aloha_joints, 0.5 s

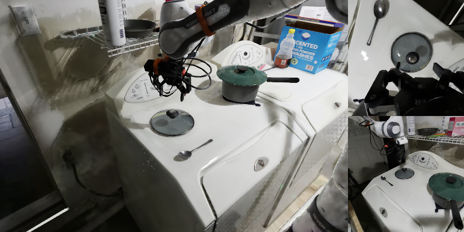R joints -2 12 12 -110 -4 124 73, 606 100 133, 4 -1 -100, 86 51 3, 88. Camera 10 526 567, 66 -48 -58, -59 -81 1
[-0.029, 0.214, 0.210, -1.927, -0.077, 2.171, 1.274, 0.99]

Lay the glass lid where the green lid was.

[-0.033, 0.196, 0.212, -1.960, -0.062, 2.156, 1.246, 1.00]
